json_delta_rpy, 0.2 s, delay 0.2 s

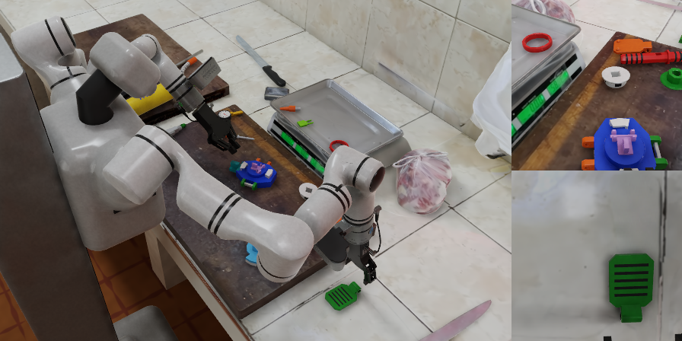R 353 -396 82, 18 1 -98, 2 100 1, 59. L 334 53 117, 35 -62 -70, -87 -50 0, 15. Camera -221 -833 1010, 42 60 -68, 82 -58 0

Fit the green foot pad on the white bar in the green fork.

{"right": {"position": {"x": -6.3, "y": -0.1, "z": -8.2}, "rotation": {"roll": 0.0, "pitch": -0.2, "yaw": 0.0}, "grip": 0.96}, "left": {"position": {"x": -0.3, "y": -0.3, "z": -0.3}, "rotation": {"roll": 0.1, "pitch": 0.2, "yaw": 0.0}}}
